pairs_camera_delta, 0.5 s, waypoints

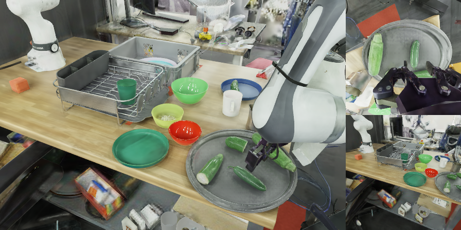R 228 129 732, -14 71 69, -74 39 -54, 55. Camera 602, 0 -83 -56

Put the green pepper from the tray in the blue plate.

position x=-10 y=+44 z=+41 rotation rx=+1.3 ry=-3.7 rz=+0.8 grip=-1
